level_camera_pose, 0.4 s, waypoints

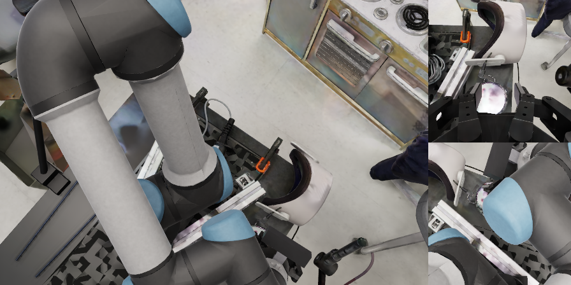R 132 906 64, 22 87 44, 84 6 -53, 46. Camera 1073, 0 95 32, 100 0 0
R533727266522587544584506447046

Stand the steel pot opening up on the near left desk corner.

R518755252536564567587502451046
